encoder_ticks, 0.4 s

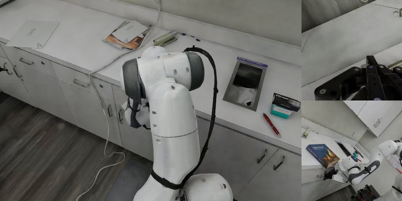R joints 37 39 -4 -128 -16 181 74, 473 341 -141, 22 12 -97, 38 90 20, 0. Camera -200 2 860, 59 27 -76, 42 -91 1
2474,2496,2007,596,1867,4108,2886,0

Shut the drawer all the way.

2460,2503,2018,610,1879,4110,2870,0
